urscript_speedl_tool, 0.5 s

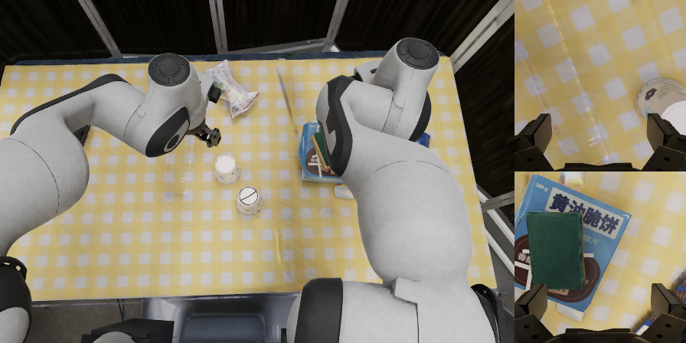R 256 842 353, 0 100 0, 94 0 33, 85. L -156 873 354, -3 100 3, 92 4 -40, 76. Camera 1012, 0 96 29, 100 0 0

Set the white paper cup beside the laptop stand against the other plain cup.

speedl(in_tool([0.000, 0.000, 0.000, 0.00, 0.00, 0.00]), a=5) # right
rq_move(0) # right
speedl(in_tool([0.029, -0.259, 0.020, -0.01, 0.00, 0.50]), a=5) # left
rq_move(26) # left
